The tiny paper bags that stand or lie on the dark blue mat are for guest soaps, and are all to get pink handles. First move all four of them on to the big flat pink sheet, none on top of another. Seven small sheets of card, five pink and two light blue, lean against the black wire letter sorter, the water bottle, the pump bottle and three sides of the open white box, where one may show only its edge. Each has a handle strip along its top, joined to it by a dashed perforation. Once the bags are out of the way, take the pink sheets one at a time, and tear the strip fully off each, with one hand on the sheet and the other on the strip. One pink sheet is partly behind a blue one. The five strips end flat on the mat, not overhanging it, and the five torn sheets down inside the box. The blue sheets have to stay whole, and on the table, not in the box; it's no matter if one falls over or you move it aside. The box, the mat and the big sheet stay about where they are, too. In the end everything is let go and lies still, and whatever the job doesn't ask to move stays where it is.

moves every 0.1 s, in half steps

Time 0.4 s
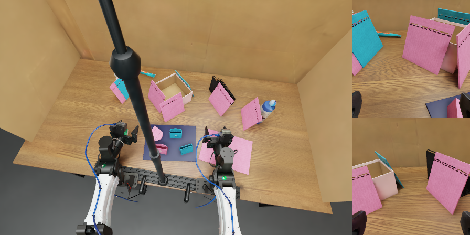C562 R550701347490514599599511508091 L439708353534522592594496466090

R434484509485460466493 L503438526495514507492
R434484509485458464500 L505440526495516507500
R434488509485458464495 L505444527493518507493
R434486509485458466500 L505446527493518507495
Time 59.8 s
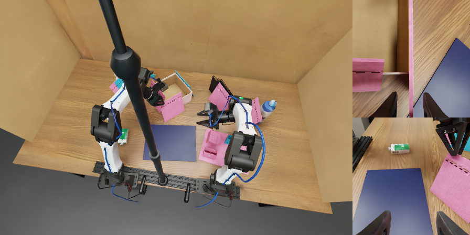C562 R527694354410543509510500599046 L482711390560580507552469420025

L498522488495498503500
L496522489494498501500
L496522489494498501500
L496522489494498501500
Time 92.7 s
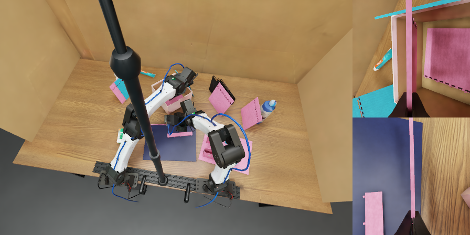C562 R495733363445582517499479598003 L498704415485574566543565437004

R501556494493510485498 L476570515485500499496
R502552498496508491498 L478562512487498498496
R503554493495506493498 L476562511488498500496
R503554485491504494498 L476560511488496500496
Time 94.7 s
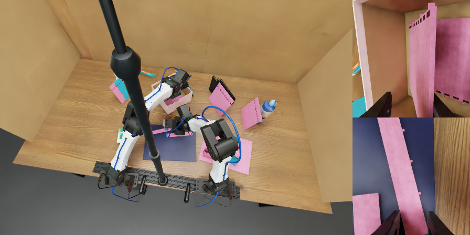C562 R494745364450585518502480598029 L493719420487581558544557430035

R503506493 L498494502
R503506493 L498494502
R503504493 L498492502
R501504496 L498494502
R501504496 L498494502
R501504496 L498494500
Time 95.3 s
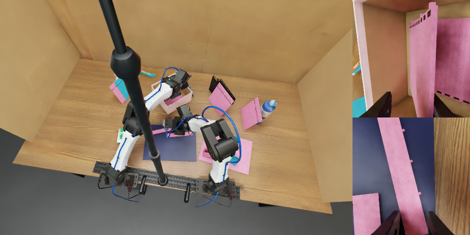C562 R494745364450585518502480598029 L493719420487580558544557431035

R501504496 L500494500
R501504496 L500496500
R501504496 L500496500
R501504496 L500496500
R501504496 L500496500
R501504496 L500496500
R501504496 L500496500
R501504496 L500496500
R501504496 L500496500
R501504496 L500496500
R501504496
R501504496 L500496500
R501504496 L500496500
R501504496
R501504496
R501504496
R501504496
R498476502507500503500 L506472489505500503500
R494448509513500506500 L512446479509500506500
R498436511512498508500 L519422470514500507500
R499426516509496513500 L530400468518500507500
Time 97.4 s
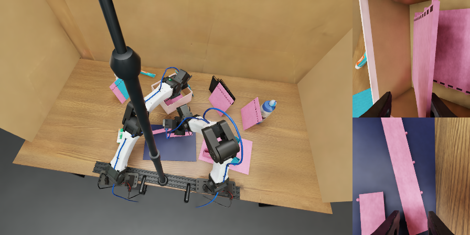C562 R494743362451585518502481598029 L492715417482579559542560432035

R502424520507494517500 L516396466513500495500
R497420527508492521500 L493398473507498484500
R500412531511490522500 L461412479499496476500
R500410531511490524500 L441438481493496473500
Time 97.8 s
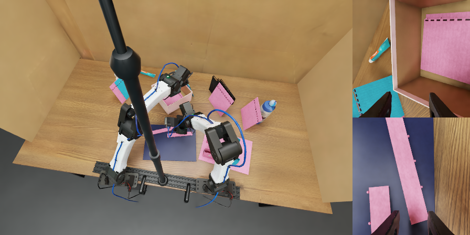C562 R496739362447584513502485599029 L490700413485578561546560435035

R502410528511488524505 L429472483484494473500
R501410526511488524505 L431494483480496473500
R501410526513488524500 L439502481480498473500
R503410526515488524500 L441500481480500471500
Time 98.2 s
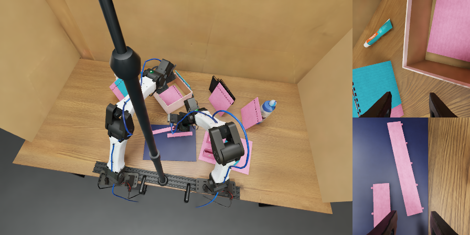C562 R498733363442581509500489599034 L474698412490583554557550435035

R507410523513490524500 L442496483482500471505
R509410523513490524500 L442494483484502471505
R507410523515490524505 L444498483484504471500
R507410523515490526505 L446500482484506471500
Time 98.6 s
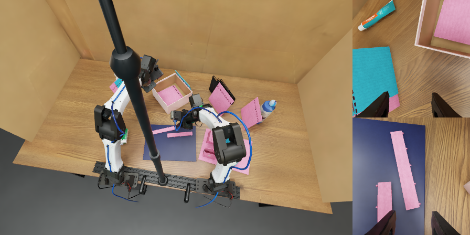C562 R501727363437577506499492600038 L459697412498588548567537436040

R509410523515490526500 L446500484484506471500
R511410522515490524500 L448500484486506470500
R510412520515490524500 L450498483488506468500
R512414520517490523500 L450496483489506467500
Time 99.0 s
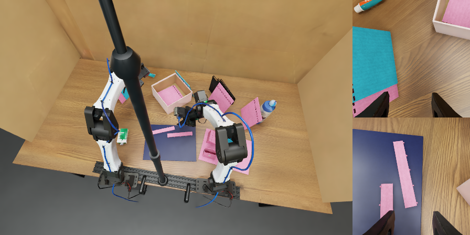C562 R504721364431573503497494600039 L444698411507590542574523437040

R514416520517490523505 L450494485491506467500
R514416520517490523505 L450494485491506467500
R514418520515492524500 L452494485493506467500
R514422518515492524500 L453490489497506466500
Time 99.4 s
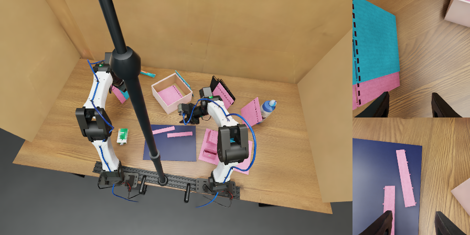C562 R507713364426568500495494600043 L430699409517591538580510441040

R514428518515492524500 L454488493499506465505
R514430518513492524500 L452488493501506465505
R516434519513492524500 L453486499504504467500
R516436519513494524500 L452486505506504466500
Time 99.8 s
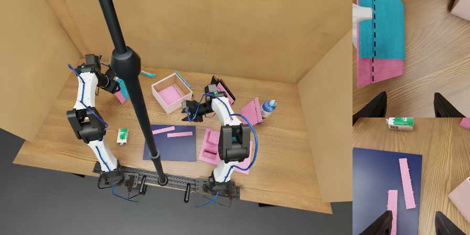C562 R510707364422562498493496600043 L416698406527589537584497446044

R518436519513494524500 L451490510506504466500
R518434519512494522500 L447498510506504466500
R518436521515496524500 L447502510506504466500
R518436521517496523500 L445500511508504466500
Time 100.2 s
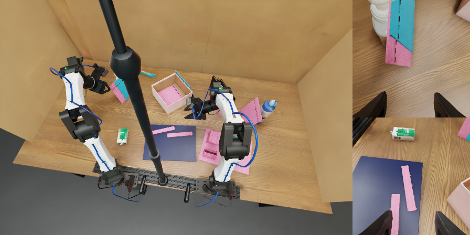C562 R513701364418556495492498600043 L403698404537585539586485451044

R518438519515498524500 L446498515511502465500
R518440519516498521500 L450498516512502467500
R514448518516498517500 L471498516511506473500
R508458519517498515500 L497506527511508473500
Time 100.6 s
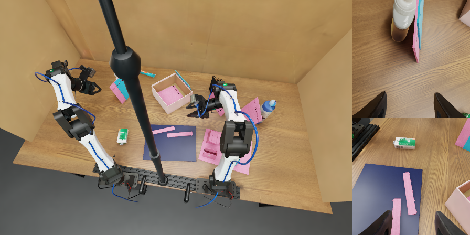C562 R515696364414551494491497600043 L392699404545579542586475455044

R505468517516500511500 L515514536511508471500
R505472515514502509500 L528520537507508474500
R505474515512502510500 L529520535506506480500
R505474515512502510500 L527514533507506486500
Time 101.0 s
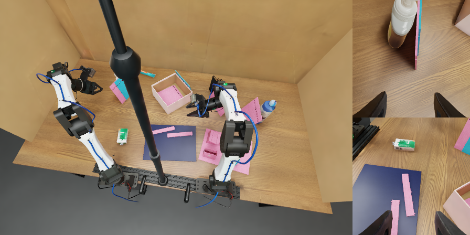C562 R515695365414550494490495599043 L392702407551575543583470453044

R505474515512502508500 L528512529506504489500
R504478511509502506500 L532518526504506487500
R502486508507502505500 L537522523502506487500
R501492504 L541528520499506486500
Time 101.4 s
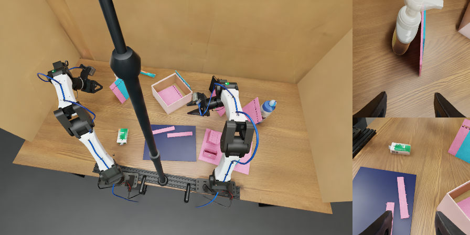C562 R515693366412548497492492599043 L392702410550574546584473453044

R500494502 L540530519497506486500
R500496500 L537524513497506486500
L533522512498506488500
L531520510498506488500
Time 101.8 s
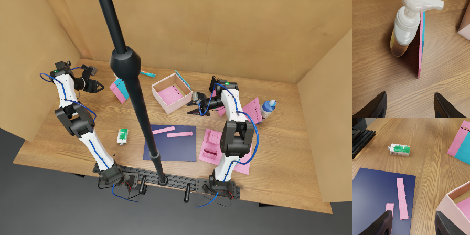C562 R515692366412547497492491599043 L393703411550574545584472453044

L528518509498506488500
L528518509498508488500
L528518509498508488500
L524518509498506490500
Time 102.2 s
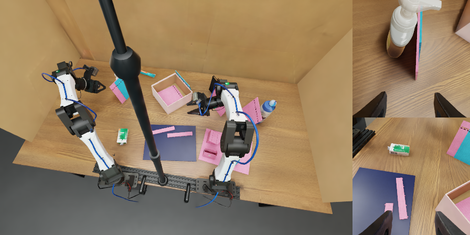C562 R515692367412547497492491599043 L396705411553573544582469452044

L516508507501504494500
L507498503
hold
hold
